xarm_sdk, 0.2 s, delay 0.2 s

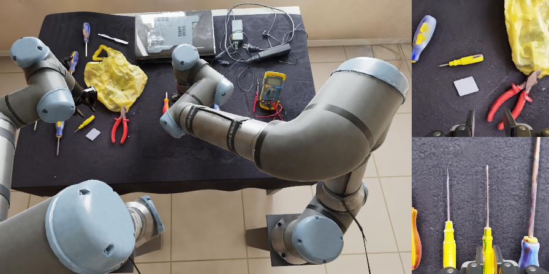R 489 27 37, 0 1 -100, 0 -100 -1, 15. L 427 369 153, 0 0 -100, 53 -85 0, 36. Camera 23 -15 953, 35 -1 -94, -4 -100 0
right.set_servo_cartesian([488.6, 27.1, 36.6, -179.7, -0.1, 0.2])
right.set_gripper_position(148)
left.set_servo_cartesian([426.9, 369.3, 152.9, 180.0, -0.2, 32.2])
left.set_gripper_position(349)

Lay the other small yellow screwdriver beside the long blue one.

right.set_servo_cartesian([488.7, 26.2, 19.0, -179.8, 0.1, 0.0])
right.set_gripper_position(29)
left.set_servo_cartesian([426.9, 369.2, 152.8, 180.0, -0.2, 32.2])
